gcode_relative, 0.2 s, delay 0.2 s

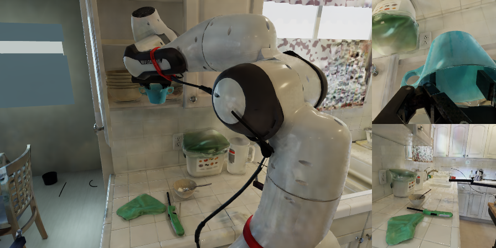R 650 162 578, 63 -15 -77, 24 97 1, 58. Camera -268 257 730, 92 -22 -31, -24 -97 0

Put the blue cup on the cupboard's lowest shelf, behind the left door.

G91 G1 X34.3 Y10.2 Z-8.2 A0.0 B0.3 C0.8 S80.3
